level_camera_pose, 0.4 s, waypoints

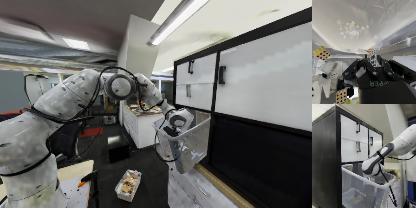R 101 457 678, -38 91 17, -48 -35 80, 43. Camera 523, 0 15 99, 100 -1 0
R525614419462591517452465580043

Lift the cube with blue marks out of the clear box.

R523622423455587519455460580044
